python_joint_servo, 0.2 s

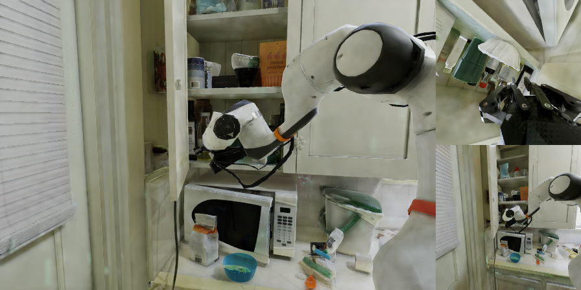R joints -35 14 36 -103 -118 157 90, 792 -39 429, 91 -32 -27, 18 88 -44, 30. Camera -68 433 551, 85 -52 -12, -52 -86 1
arm.servo_j([-0.616, 0.243, 0.629, -1.791, -2.064, 2.735, 1.567])
arm.gripper.move(0.030)

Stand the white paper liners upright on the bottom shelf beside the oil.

arm.servo_j([-0.647, 0.029, 0.624, -1.943, -1.945, 2.785, 1.550])
